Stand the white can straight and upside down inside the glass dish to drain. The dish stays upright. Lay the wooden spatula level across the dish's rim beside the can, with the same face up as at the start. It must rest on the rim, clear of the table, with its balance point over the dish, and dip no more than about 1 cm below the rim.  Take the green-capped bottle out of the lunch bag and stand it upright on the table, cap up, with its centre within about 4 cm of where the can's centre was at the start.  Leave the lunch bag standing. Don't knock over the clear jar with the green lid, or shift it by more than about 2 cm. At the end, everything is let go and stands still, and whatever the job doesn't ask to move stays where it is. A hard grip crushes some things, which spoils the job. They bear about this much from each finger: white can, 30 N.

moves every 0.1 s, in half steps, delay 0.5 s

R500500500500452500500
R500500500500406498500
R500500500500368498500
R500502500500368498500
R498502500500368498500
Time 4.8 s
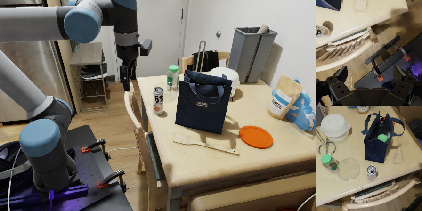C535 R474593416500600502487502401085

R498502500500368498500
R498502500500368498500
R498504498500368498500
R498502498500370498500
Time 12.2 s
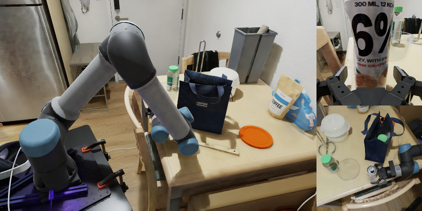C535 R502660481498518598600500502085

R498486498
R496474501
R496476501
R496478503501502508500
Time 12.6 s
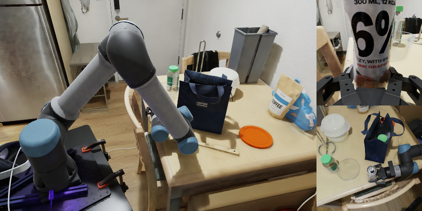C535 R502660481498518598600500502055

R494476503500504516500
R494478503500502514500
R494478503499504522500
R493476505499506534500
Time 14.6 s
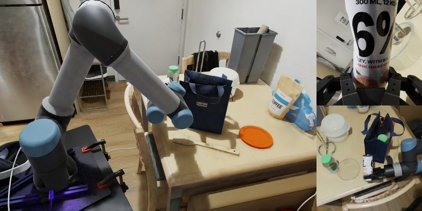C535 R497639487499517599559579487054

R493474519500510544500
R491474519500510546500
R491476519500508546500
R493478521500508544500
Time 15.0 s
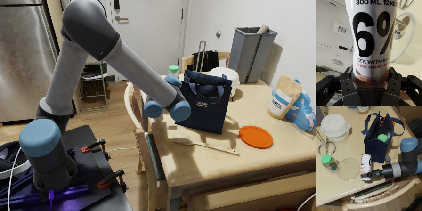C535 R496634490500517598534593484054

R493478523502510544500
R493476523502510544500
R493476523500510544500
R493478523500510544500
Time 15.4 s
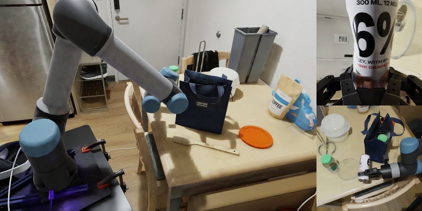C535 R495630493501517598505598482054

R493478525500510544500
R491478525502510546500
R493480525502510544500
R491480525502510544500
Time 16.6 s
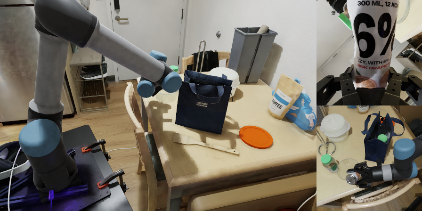C535 R491619506505518598427568491054

hold
hold
R502500500
R508502501503502504500
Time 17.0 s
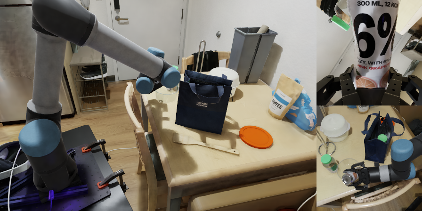C535 R490617509505517598417556495054

R517504504505504509500
R525506505510506515500
R531508506510506517500
R535510505513506520500
R539510507515506524500
R541510505518506526500
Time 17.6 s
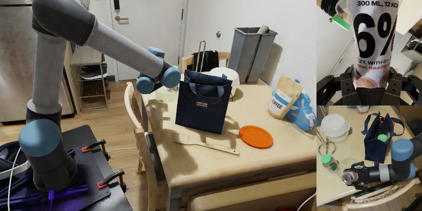C535 R491617510506516598417555495054

R541508505520504528500
R539508503520502528500
R536506501520502530500
R534504499518500528500
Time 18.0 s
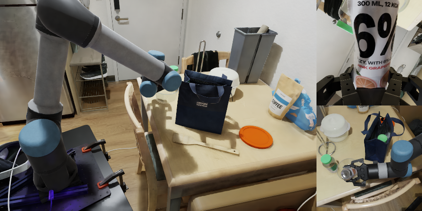C535 R496617511508510599411546502054

R530502498518498528500
R526502498518496526500
R522502497515496524500
R518502496513496520500
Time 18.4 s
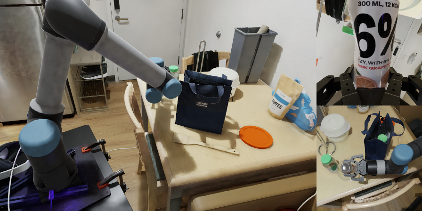C535 R504618512509499600405531509054

R514502496510496517500
R510504497508498513500
R506506497503498510500
R502508498
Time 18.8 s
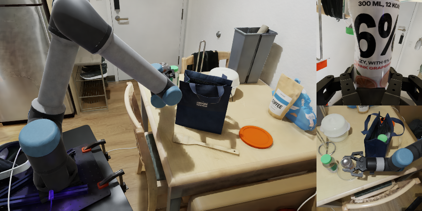C535 R509617512509489599402515511054

R500508498
R500506498
R500506498
R500504500
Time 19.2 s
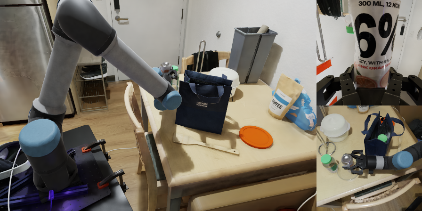C535 R512616511508483598401505509054

hold
hold
hold
hold
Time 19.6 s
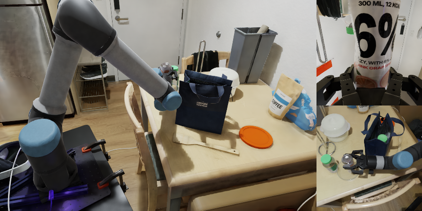C535 R512616511508483598400504509054

R500512500
R500524500
R500534500
R498534500
R498526500
R498526500
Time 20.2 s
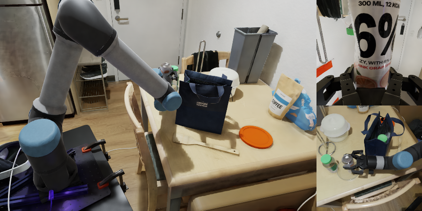C535 R512617511508483598400503509054

R500526500
R500534500
R500534500
R498534500
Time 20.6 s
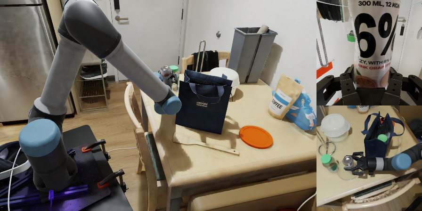C535 R512622511508483598400503509054

R498532500
R498534500
R500534500
R498534500
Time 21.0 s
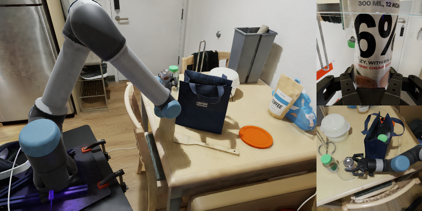C535 R512627511508483598400503509054

R498532500
R498522500
R500512500
hold
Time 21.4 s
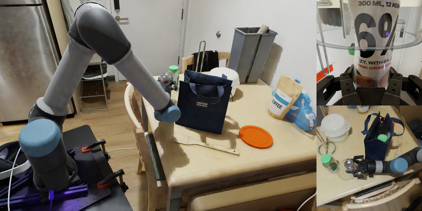C535 R512633511508483598400503509054

hold
hold
hold
R498502500500500500518
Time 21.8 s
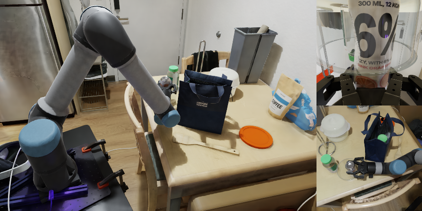C535 R512637511508483598400503509054

R498500500500500500518
R500500500500500500517
R500498500500500500505
R499486494
R498476488
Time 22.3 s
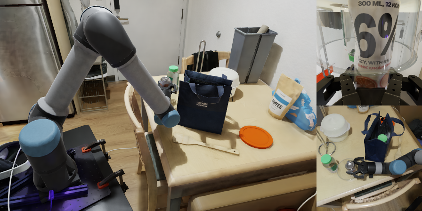C535 R512638511508483598400503509055

R500466484
R500466484
R500464484
R498466484
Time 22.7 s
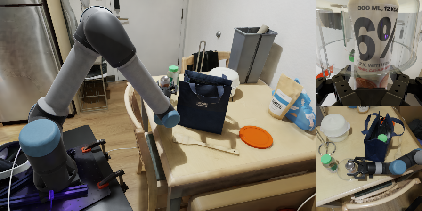C535 R512638511508483598400503509072

R500464484
R500464484
R500474488
R499484494
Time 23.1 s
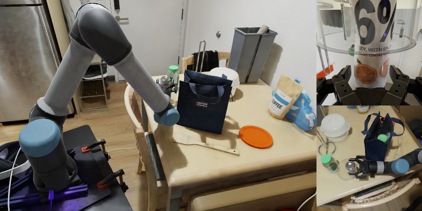C535 R512633509508483598400503509072

R500494498
R500494500
R500494500
R500494500
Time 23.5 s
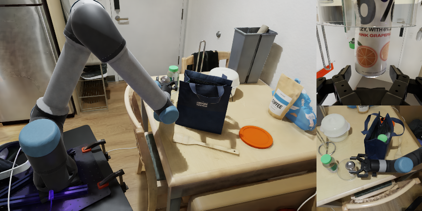C535 R512628506508483598400503509072

R502496500
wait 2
R497494492
R488482469497496494500
R473466435492492487500
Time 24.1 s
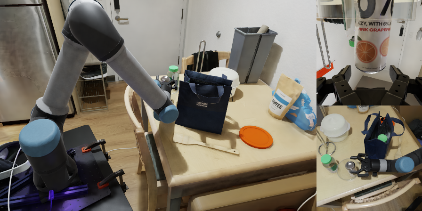C535 R512627506508483598400503509072

R455454403487486480500
R435452382483484476500
R417460368476482475500
R403476362472482475500
R391492363470480476500
R388510374471482478500
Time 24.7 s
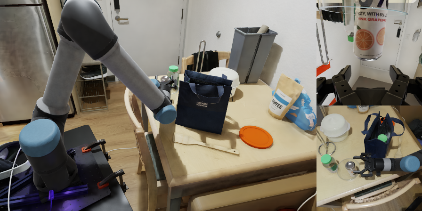C535 R509623499504486599400508506072

R392522389469484482500
R405530410474486485500
R424530432478490489500
R454522458487494494500
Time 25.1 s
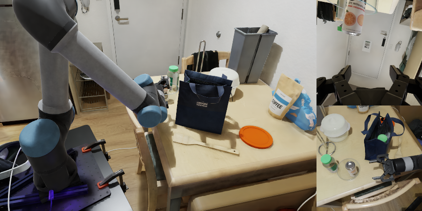C535 R493617475492500600403523492072

R479510483494498497500
R495502497
hold
hold
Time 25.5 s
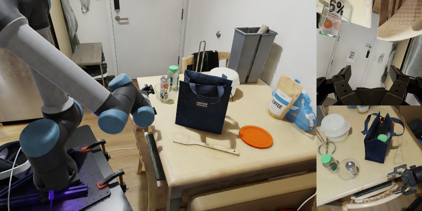C535 R475620456483519597407530478072

hold
R504504497498498498500
R513508492493492495500
R532516482486482488500
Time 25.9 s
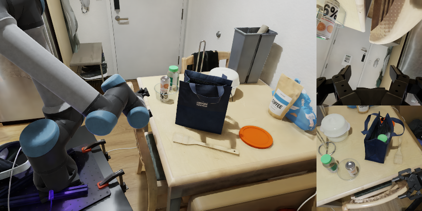C535 R471622452482524595409531475072

R552526469477472481500
R577540455470466476500
R599554444462462471500
R626566432455460466500
R653574421449460463500
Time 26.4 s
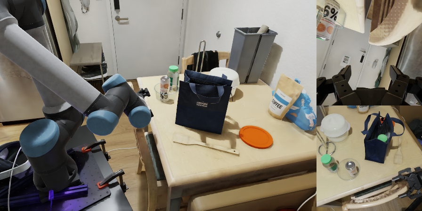C535 R472623452479527594410533471072

R678580411446462461500
R697582407442466459500
R711580407442470457500
R718570410442474457500
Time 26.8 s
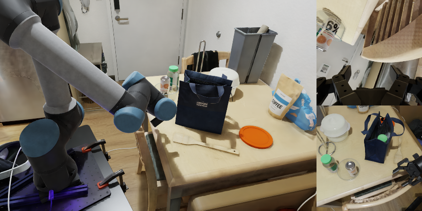C535 R486631443467548581424538447072

R715560416444480459500
R700546426448484461500
R677536438455490464500
R647524450464492471500
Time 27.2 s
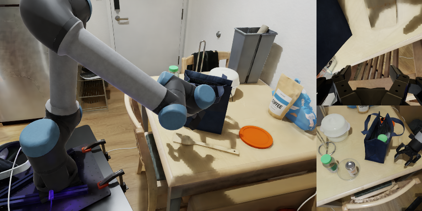C535 R518644427468580551449530419072

R612516465473496477500
R570510480484498486500
R531506494493500493500
R508504499
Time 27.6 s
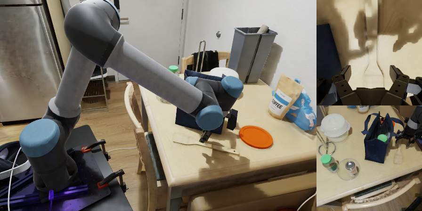C535 R556654412487598517465511407072

R500504502
R500504502
R500504502
hold
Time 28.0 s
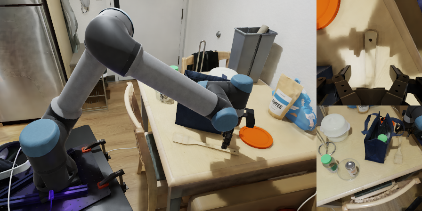C535 R574656406500600501469501405072

hold
hold
hold
R500512500500500500473
R500522500500500500473
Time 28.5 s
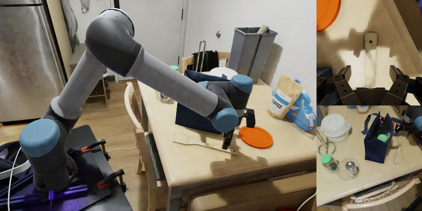C535 R575657406500600500468500405072

R500528498500500502475
R500528498500500502490
R498526498
R498520498
R498516498
R498516498
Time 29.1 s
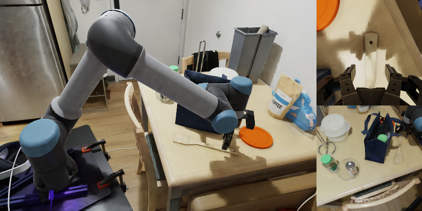C535 R575659406500600500468500405050

R498514498
R498510498500500500479
R498508498500500500479
R498506498500500500480
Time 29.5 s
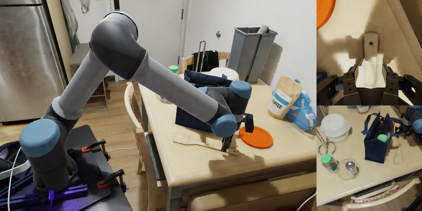C535 R575663406500600500468500405045

R498504498500500502495
R496502499
R496500499
R498488500500500500476
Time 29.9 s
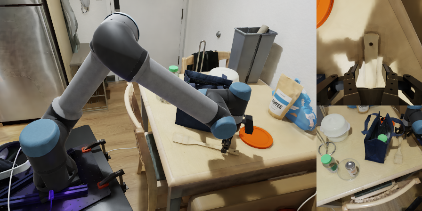C535 R575664406500600500468500405037

R500474500500500500476
R500464500500500500476
R500464500
R502474500
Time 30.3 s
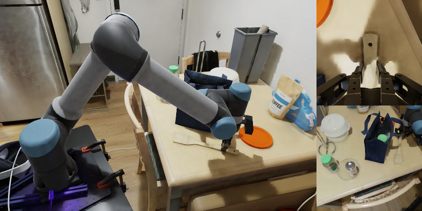C535 R575665406500600500468500405025

R504484499
R504490499
R502490500
R502490500
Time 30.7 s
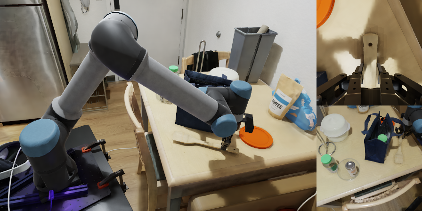C535 R574662406499600500468500405023

R502494500
hold
hold
hold
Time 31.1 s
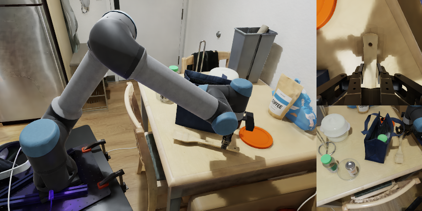C535 R574660406499600500468500405023

R502478500
R504428501500498498490
R504356501501494496490
R496292503503490495490
R478252503503488495490
R458240504503488495490
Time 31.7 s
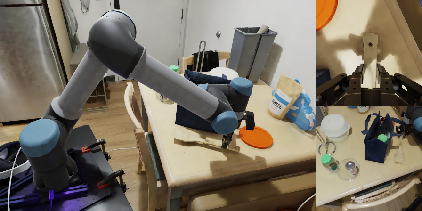C535 R575659406499600500468500405023

R442258504501490494490
R438302504501492494490
R452372502501494496490
R476442501
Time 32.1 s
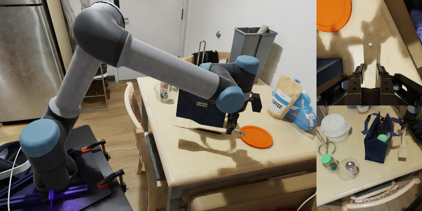C535 R574633406501600501472502404023

R494486501
hold
hold
hold
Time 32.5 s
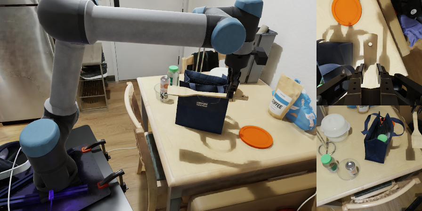C535 R565593407504600502478503402023

R504500516
R510504559500502500490
R515508625500504502490
R512516692500506502490
R499524744502506502490
R478532782502508502490
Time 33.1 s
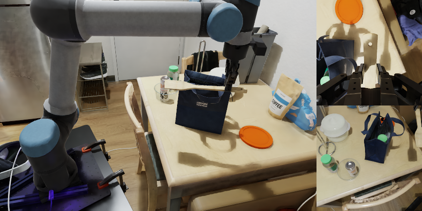C535 R563588407505600503479504402023

R450540799503508504490
R460530697501506504490
R441532690
R425534694500504502490
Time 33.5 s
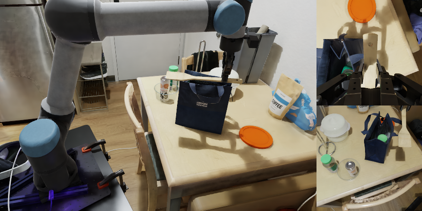C535 R565589431505600503477504403023

R394544744500506502490
R404540689500506502490
R433530618
R469518553
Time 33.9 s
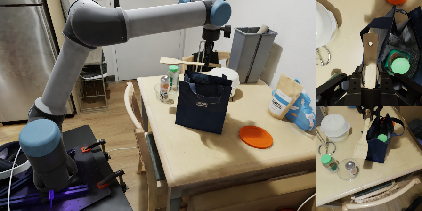C535 R559593475504600505473506404023

R492510513
R498508500
R498508500
R500508500
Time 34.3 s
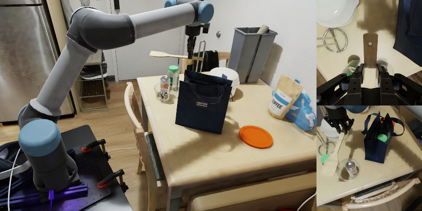C535 R543599510504600505470506405023

hold
hold
hold
hold
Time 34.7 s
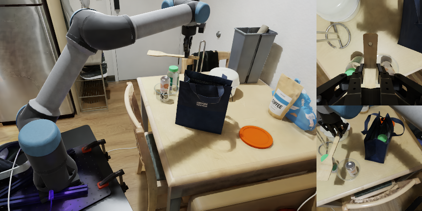C535 R540600514503600505470506405023

R505550503498502502490
R508656503495502505490
R501750494491502505490
R492736487491502505490
R490630489494502503490
R497538496
hold
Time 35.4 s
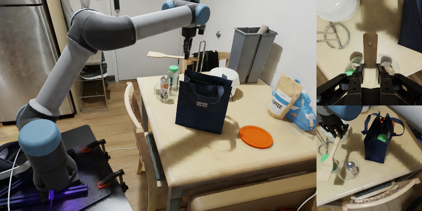C535 R541605515503600504469505405023

hold
hold
R500512500
R500522500
